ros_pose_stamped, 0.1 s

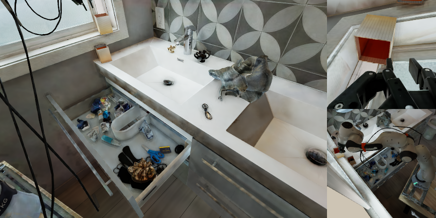R 776 310 271, 39 24 -89, -82 54 -21, 27. Camera 106 -475 434, 63 36 -69, 46 -89 -5
pose: {position: {x: 0.7757, y: 0.3101, z: 0.2712}, orientation: {x: -0.482, y: 0.844, z: 0.010, w: 0.236}}
gripper: {position: 0.0273}

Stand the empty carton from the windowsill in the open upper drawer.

pose: {position: {x: 0.7852, y: 0.3132, z: 0.2696}, orientation: {x: -0.473, y: 0.847, z: -0.009, w: 0.243}}
gripper: {position: 0.0280}
